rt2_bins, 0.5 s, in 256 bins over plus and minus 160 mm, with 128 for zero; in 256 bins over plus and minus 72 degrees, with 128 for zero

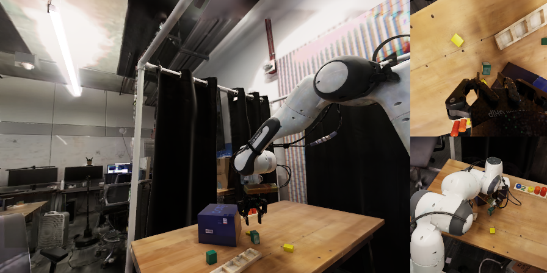R 576 12 82, 0 0 -100, 28 96 0, 51. Camera -59 514 366, 90 -41 14, -41 -91 -5

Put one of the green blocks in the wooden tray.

0 128 129 94 128 128 128 96
